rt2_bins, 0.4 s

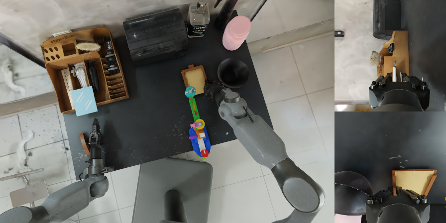R 732 -40 26, 54 24 -81, -41 91 0, 10. L 462 444 59, 98 19 -8, -7 -2 -100, 25. Camera 421 114 1150, 12 1 -99, 14 -99 1

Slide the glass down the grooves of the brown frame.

0 128 128 128 128 128 128 255 160 135 127 128 128 128 183
